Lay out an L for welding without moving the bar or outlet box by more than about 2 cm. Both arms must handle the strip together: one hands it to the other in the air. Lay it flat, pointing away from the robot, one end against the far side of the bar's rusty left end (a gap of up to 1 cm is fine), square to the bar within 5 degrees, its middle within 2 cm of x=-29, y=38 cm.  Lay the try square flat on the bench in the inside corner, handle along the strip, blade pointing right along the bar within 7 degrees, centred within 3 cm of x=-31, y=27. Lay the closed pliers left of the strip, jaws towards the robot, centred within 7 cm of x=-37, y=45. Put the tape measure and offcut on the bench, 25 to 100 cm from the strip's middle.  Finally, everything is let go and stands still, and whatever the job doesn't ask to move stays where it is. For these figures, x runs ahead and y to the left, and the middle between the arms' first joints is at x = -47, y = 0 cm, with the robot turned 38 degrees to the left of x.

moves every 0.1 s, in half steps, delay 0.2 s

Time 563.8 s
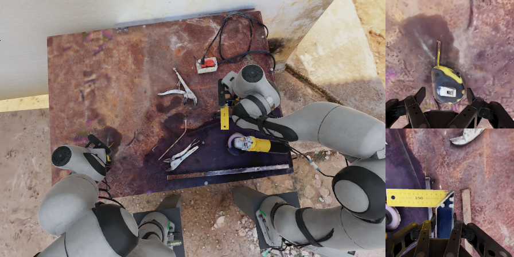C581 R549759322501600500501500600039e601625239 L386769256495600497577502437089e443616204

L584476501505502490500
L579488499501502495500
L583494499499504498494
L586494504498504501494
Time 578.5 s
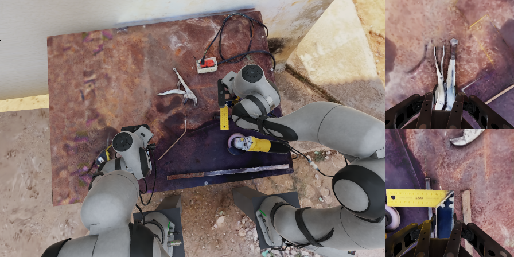C581 R548759322500600500501500600039e601625240 L438774269500600500599500511040e453614203

L498502489
L496506489
L497508490
L497506495
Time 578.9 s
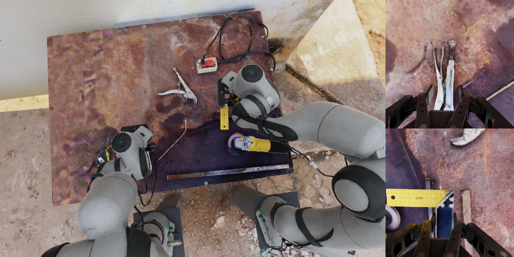C581 R548759322500600500501500600039e601625240 L439773269501600501599499511058e452614201

L497504499
L497504502
L498504504
L499504503
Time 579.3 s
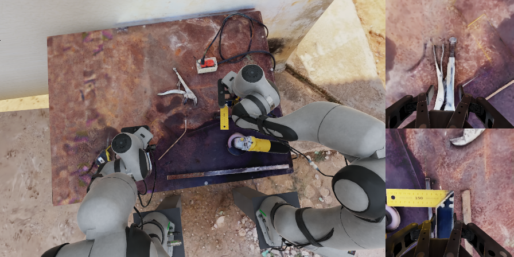C581 R548759322500600500501500600039e601625240 L438773268501600500599499510058e452614201

L506464506498502501500
L513426506498508501500
L539420514501522497494
L565424519502532492494
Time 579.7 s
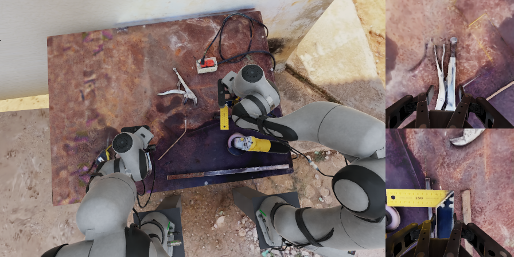C581 R548759322500600500501500600039e601625240 L438772268498600499600502509058e451614200

L581448519502542492489
L582472516500548496494
L582490516498552497490
L579496518497554499494
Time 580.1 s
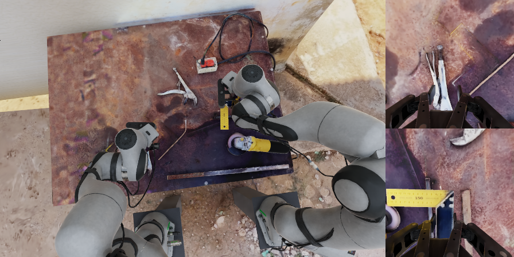C581 R548759322500600500501500600039e601625240 L445763271499600501600501494050e446611191

L577498524497552499490
L576500526496552500495
L577502528496550500490
L570508528496548500494
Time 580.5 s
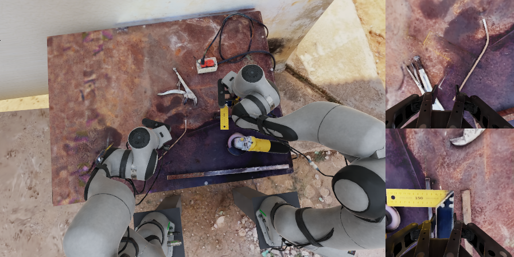C581 R548759322500600500501500600039e601625240 L457761272500600502595501468039e447611190

L552512525495536503495
L543514521495532503494
L540514520495528503495
L539512519495526503495
